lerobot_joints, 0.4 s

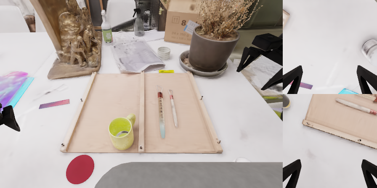R joints -109 62 -113 -77 44 -29 -78, 401 -274 226, -14 42 -90, 95 31 0, 89. L joints -100 90 -108 -84 -39 -61 -35, 253 471 137, -1 1 -100, -61 79 1, 82. Torso joints 512. Base. Camera 65 60 503, 69 1 -72, 1 -100 -1
{"right_j1.pos": -109.4, "right_j2.pos": 61.9, "right_j3.pos": -113.1, "right_j4.pos": -77.5, "right_j5.pos": 44.1, "right_j6.pos": -28.5, "right_j7.pos": -77.6, "right_grip.pos": 99, "left_j1.pos": -100.5, "left_j2.pos": 90.0, "left_j3.pos": -107.9, "left_j4.pos": -83.9, "left_j5.pos": -39.1, "left_j6.pos": -61.0, "left_j7.pos": -34.7, "left_grip.pos": 91, "t1.pos": 511.6, "forward.pos": 0.0, "left.pos": 0.0, "turn_left.pos": 0.0}

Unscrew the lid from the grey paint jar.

{"right_j1.pos": -107.3, "right_j2.pos": 62.2, "right_j3.pos": -111.5, "right_j4.pos": -79.0, "right_j5.pos": 44.7, "right_j6.pos": -26.8, "right_j7.pos": -76.9, "right_grip.pos": 99, "left_j1.pos": -97.3, "left_j2.pos": 90.9, "left_j3.pos": -106.9, "left_j4.pos": -77.3, "left_j5.pos": -46.7, "left_j6.pos": -62.9, "left_j7.pos": -25.5, "left_grip.pos": 91, "t1.pos": 511.6, "forward.pos": 0.0, "left.pos": 0.0, "turn_left.pos": 0.0}
